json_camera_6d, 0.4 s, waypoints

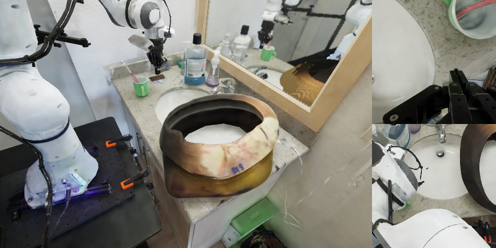R -143 -263 929, -3 73 68, -71 -50 51, 5. Camera 565, 3 -72 -69
{"arm": {"position": [-0.143, -0.263, 0.929], "rotation": [-0.708, 0.463, -0.533, -0.705, -0.497, 0.506], "gripper": 0.005}}

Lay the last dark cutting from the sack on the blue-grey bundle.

{"arm": {"position": [-0.176, -0.291, 1.004], "rotation": [-0.834, 0.357, -0.420, -0.550, -0.588, 0.593], "gripper": 0.000}}
